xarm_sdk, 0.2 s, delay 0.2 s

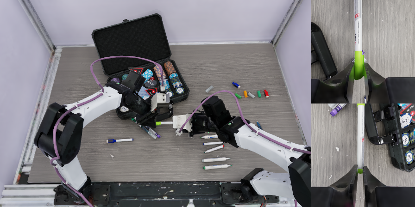R 249 -84 99, 33 71 -63, 88 1 47, 9. L 254 35 91, -14 -71 -69, -98 -1 21, 13. Camera -159 8 951, 50 2 -86, -1 -100 -3
right.set_servo_cartesian([248.6, -83.9, 98.5, 142.9, -38.1, 115.7])
right.set_gripper_position(93)
left.set_servo_cartesian([253.8, 34.9, 90.8, 163.2, -43.7, -77.8])
left.set_gripper_position(131)

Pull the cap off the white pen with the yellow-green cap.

right.set_servo_cartesian([249.0, -99.1, 87.1, 145.7, -35.8, 111.1])
right.set_gripper_position(0)
left.set_servo_cartesian([251.5, 59.8, 82.5, 163.3, -39.4, -76.4])
left.set_gripper_position(0)
